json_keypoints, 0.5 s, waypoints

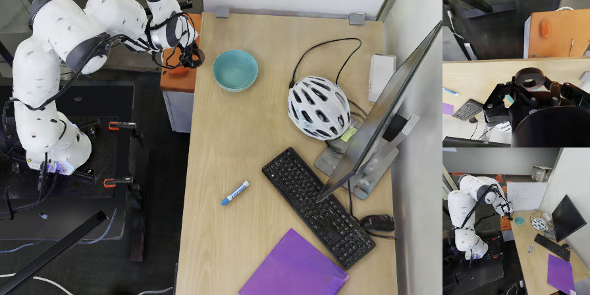R 432 335 118, 27 -8 -96, 12 99 -4, 74. Camera 518 -564 1619, 0 34 -94, 100 -1 0
{"arm": {"points": [399.9, 344.1, 232.9, 426.7, 288.4, 119.8, 437.8, 381.5, 115.6]}}

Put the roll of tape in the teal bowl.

{"arm": {"points": [541.1, 336.3, 233.8, 566.4, 306.0, 117.3, 572.0, 359.6, 117.1]}}
